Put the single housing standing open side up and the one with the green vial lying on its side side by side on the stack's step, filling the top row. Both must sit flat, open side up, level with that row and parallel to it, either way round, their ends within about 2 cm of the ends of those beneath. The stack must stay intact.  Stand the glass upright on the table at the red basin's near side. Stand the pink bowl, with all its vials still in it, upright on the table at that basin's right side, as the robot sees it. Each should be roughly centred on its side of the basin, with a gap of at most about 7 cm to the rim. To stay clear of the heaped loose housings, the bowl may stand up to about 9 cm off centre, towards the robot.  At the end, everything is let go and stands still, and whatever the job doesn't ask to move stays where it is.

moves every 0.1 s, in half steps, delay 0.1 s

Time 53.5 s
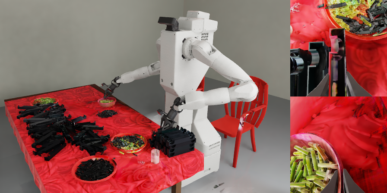C519 R401716845441567455470534589008e538651873 L528699643444579476463502593022e664633644

hold
R503488499 L500500500500500500514
R501476498 L500500500500500500506
R505452489 L500500500500500500505
R504432476
R497436472496500507492
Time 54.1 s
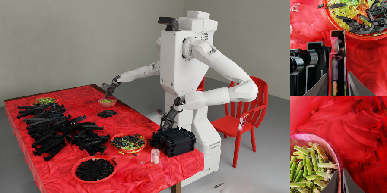C519 R404712845443571458473533591008e540650874 L528699643444579476463502593028e664633644

R497436462496498507492 L500498500
R500432457497500505492e513494506
R502418446496498507492e514492507 L500496500
R500442461496498507492
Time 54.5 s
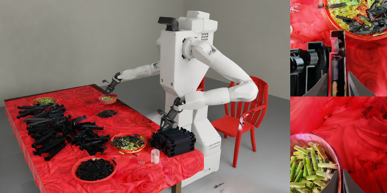C519 R406703837443570457473534590008e543650874 L528699643444579476463502593028e664633644

R500446464498500506492 L500494500
R501436455498500506492e507496504 L500490500
R505424438496498507492e504492508 L500488500
R503440449494496506492 L502490501
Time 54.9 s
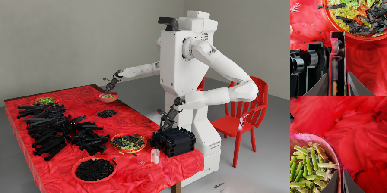C519 R409695829443570456473534590008e546650874 L528697643444579476462501593028e664633643

R501452455498498506492 L503484499
R505450443497500505492e498496503 L502476497
R509442426496500507492e496494507 L499468497
R512448414493496507492 L500472486499500497500
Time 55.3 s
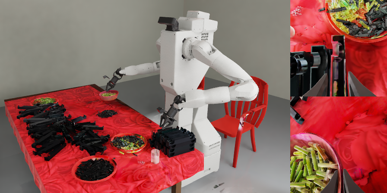C519 R411689820442570457474534590008e546649875 L528693643444579476462501593028e664631642

R512464421498498506492 L498476477501500496500
R511470423497500505492e488502499 L495474468501498496500
R503468442493500507492e484484516 L497484479
R505474446496498507492 L492490466501498496500
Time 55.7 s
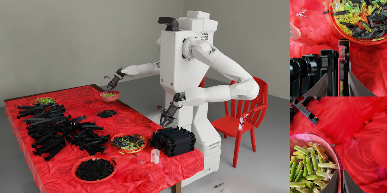C519 R416687805443569456473535590008e546650874 L527689639446581476461501592028e663629639

R502476446500500507492 L492498451502498494500e481478468
R508474421496498507492 L489496434502498494500e476470457
R506470430491496506492e477494506 L489488444
R503472442494500506492e473490511 L489492442499498494500
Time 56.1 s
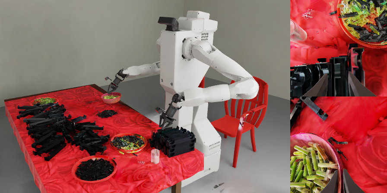C519 R420687794443569455472535589008e543650874 L526689629450583476460502592028e660626635

R503476442 L487504441504496493500
R508474423498500506492 L486508431506496492500e469482467
R505468431491498506492 L487502443e476472464
R501472441491500506492e473502497 L489496442501498496512
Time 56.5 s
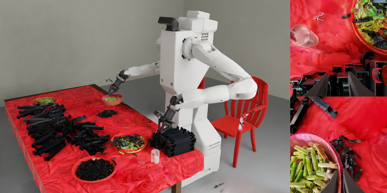C519 R423687783444570456471533590008e540651873 L525692620455587480459499591028e656625631

R501476438496502507492e467502495 L485494425499496494512
R510476420497498505492 L483500421500496493508
R499464437493498507492 L485500447502496497500e473482472
R496466442493502507492 L488500461502498497519e477474470
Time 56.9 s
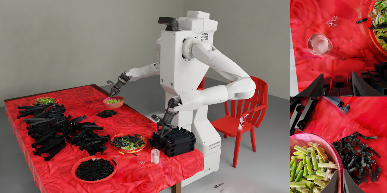C519 R427687772444570456471533590008e537654870 L522693607459589479456501590039e651623627

R504476437496504507492 L491494453502498494519
R513476417494500506492e477530463 L485484429498496496511
R505468436491500506492e479520474 L486490452e479484481
R496470445494502506492 L493498478501498498514e485476480
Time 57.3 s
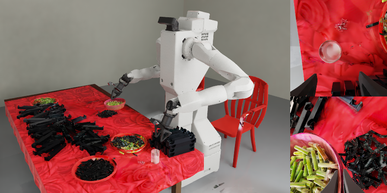C519 R431688760444570456471534590008e534659864 L521693599462590479455501589057e648621623

R497476440496504507492 L497498483501500498514
R509480419494500506492 L490484469497498501508
R504476440492500504492 L493490474
R497484450494502506492e504532452 L498496492e493478486
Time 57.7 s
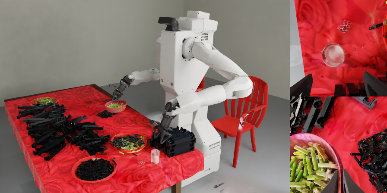C519 R434688749444570456471533590008e532664857 L520693596463591480455501589071e646619621

R498498446496504507492e507536442 L498498499e494472484
R506508430495502504492 L499492494
R513518424492500502492 L495480482
R501520438492502504492 L494488491
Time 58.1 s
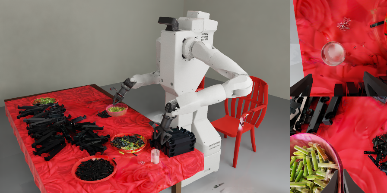C519 R438694738444570456471532590008e534670847 L520692596462591480455500589071e645617620

R495524446494504506492e520530439 L503504502
R495510461495502504492e524526446 L504508505e496478488
R500514454493504503492 Le496476488
R505522446493502503492 L497488491
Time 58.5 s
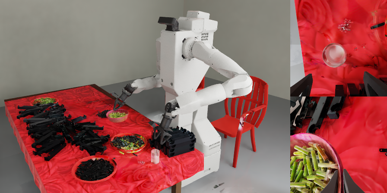C519 R440701731442570457472532590008e537674839 L522696599465592483455500589071e644615619

R501528445495502504492 L491480484
R492512466495502504492e514514461
R488504471492502504492e517514463 L508514510
R492508473492502504492 L504510508
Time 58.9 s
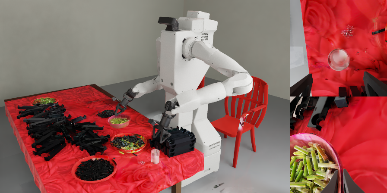C519 R441709724442569457471532590008e539676833 L520693595463591480455502589071e644613618

R494516477495502504492 Le496484492
R493510478 Le495482489
R488496482495502504492 L497492493
R484490484492502504492e507506478 L497490491
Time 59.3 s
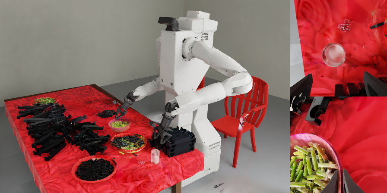C519 R443715721442570458471532591008e541677830 L520693596463591480455501589071e644612617

R485492490493502503492e511506481 L503504502
R488496492494502501492 L504510508
R492500494 L502506504
R491500496
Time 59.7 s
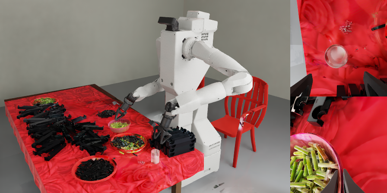C519 R442715719442569456471533590008e542678827 L521694597463591480455501589071e644611617

R488500499 L499496497e497486493
R488500499 Le496486492
R490500501 L498494496
R490498501 L495494497
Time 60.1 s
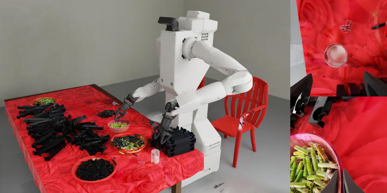C519 R442716719441568455471534589008e542678827 L520692596463591480455501589071e643610616

R492498502 L502506504
R492498502 L504508505
R493498503 L502504504
R494498501
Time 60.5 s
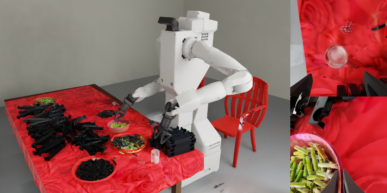C519 R441716719441567455471535589008e542678827 L521693596463591480455501589071e643610616

hold
hold
hold
hold
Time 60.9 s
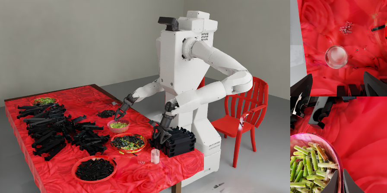C519 R441716719441567455471534589008e542678827 L520693596463591480455501589071e643610616

hold
R499500502500500500517 L498512496
R499500502500500500517 L493524493
R500500500500500500514 L485548490
R500496500 L477564492
R500488500 L475574495
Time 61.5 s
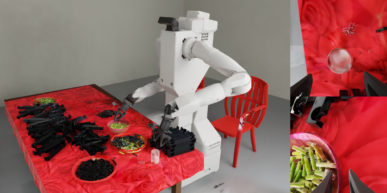C519 R441717719441568456471534590023e542678827 L519700593463591479455502589071e640615617

R498482503 L476572496
R497464512 L481554497
R498450518 L485540497
R507440522 L490524501
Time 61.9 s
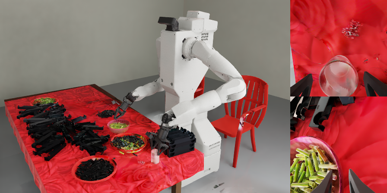C519 R440711720441567455472535590023e543678828 L515712593463591481455501589071e636622618

R517442521e534498503 L493514500e489498495
R521452519e539500500 L496508499e491492492
R520466516 L496498495500500500460
R529474503 L493490488499500502460
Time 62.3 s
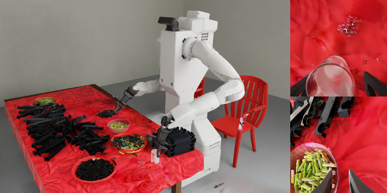C519 R442700725440567456472534590023e546677829 L515715594464591481455501589057e634623618

R523478506 L497494493499500502460
R518482505 L499498497500500500460
R514486504e523500494 L500500500500500500460
R509490504e522500493 L500500500500500500460
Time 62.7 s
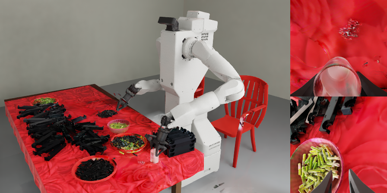C519 R446697726441567456471534590023e550677830 L515714593463591481455500589050e634623618

R511492502
R513490502
R515490503 Le496488492
R512492503 Le496488492
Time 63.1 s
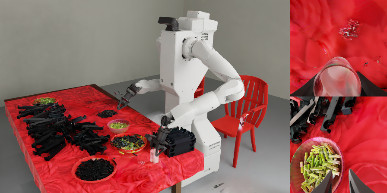C519 R448695727441567455472535590023e552677829 L515714593463591481455500589050e634622618

R508496503 L497492493
R504498501 L496494495
L505506503
L505506503
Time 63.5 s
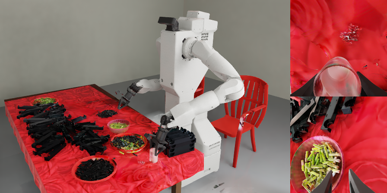C519 R448695727441567456472534590023e553677830 L514713592462591480455500589050e633621617

L503504502
hold
L497496498
hold
